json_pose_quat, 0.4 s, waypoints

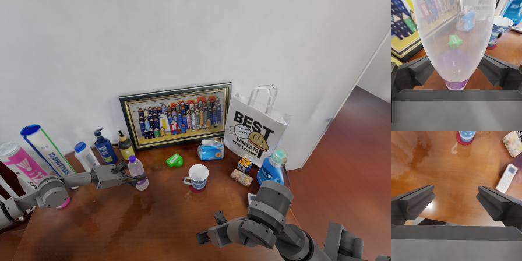R 332 -64 181, 33 13 -94, 34 -94 0, 74. L 610 267 121, 53 -63 -57, -76 -65 0, 72. Base. Camera 104 0 860, 73 1 -69, 0 -100 -1
{"right": {"position": [0.332, -0.064, 0.181], "rotation": [0.034, -0.969, -0.172, -0.177], "gripper": 0.074}, "left": {"position": [0.610, 0.267, 0.121], "rotation": [0.196, 0.804, -0.373, 0.420], "gripper": 0.072}, "base": [0.000, 0.000, 0.000]}

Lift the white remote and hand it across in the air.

{"right": {"position": [0.383, -0.152, 0.151], "rotation": [0.010, -0.987, -0.075, -0.139]}, "left": {"position": [0.572, 0.308, 0.170], "rotation": [0.198, 0.800, -0.376, 0.424], "gripper": 0.074}}
